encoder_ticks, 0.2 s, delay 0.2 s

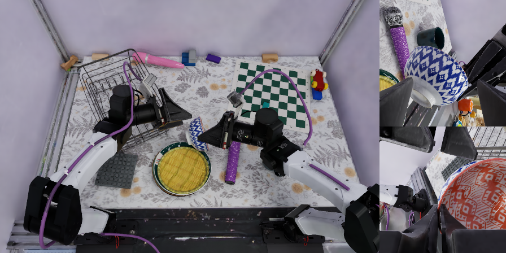R joints 33 70 41 19 -37 39, 233 -3 243, 32 94 -13, 65 -32 -69, 5. L joints -18 77 51 6 48 -54, 293 56 248, 37 -90 -23, -26 -33 91, 78. Camera -161 46 979, 50 -1 -87, -1 -100 1
2427,2846,2517,2268,1626,2494,5,1838,2919,2631,2113,2592,1433,78

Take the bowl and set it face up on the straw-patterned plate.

2604,2909,2667,1966,1828,2260,0,1911,2989,2770,1790,2560,1808,83
